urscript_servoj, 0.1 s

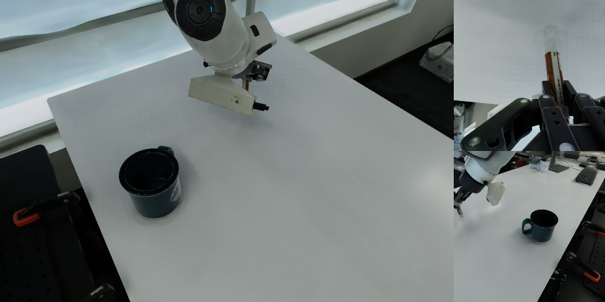R joints 3 39 13 -106 121 171 -139, 679 171 86, 58 39 -72, -53 85 3, 17. Camera 284 -313 506, 38 54 -75, 83 -56 2
servoj([0.0554, 0.6739, 0.2252, -1.8569, 2.1034, 2.9876, -2.4331])
rq_move(204)

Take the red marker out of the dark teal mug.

servoj([0.0840, 0.7050, 0.1875, -1.8504, 2.1560, 3.0094, -2.4923])
rq_move(255)
